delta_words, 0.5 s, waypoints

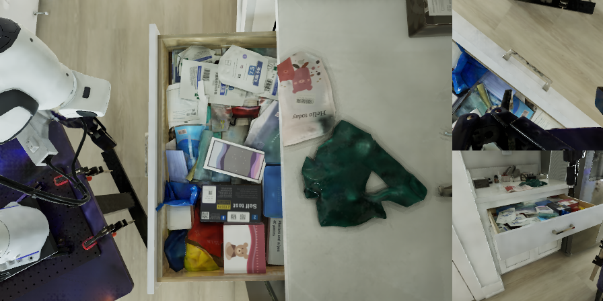R -294 687 122, 1 98 -18, -64 14 75, 87. Camera 765, -1 99 11, 100 1 0

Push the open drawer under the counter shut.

R left 11 down 210 near 23 tipaway 8 cw 32 tipright 3
